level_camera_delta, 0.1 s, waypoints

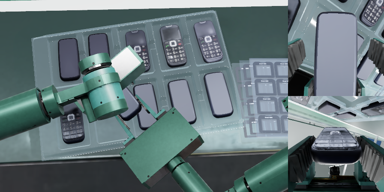R -31 933 361, -56 25 79, -76 22 -61, 53. L -63 930 405, 5 96 26, 76 -21 62, 78. Camera 1051, 0 92 39, 100 0 0

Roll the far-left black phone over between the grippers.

R501502499498500500489 L503501498501503500465
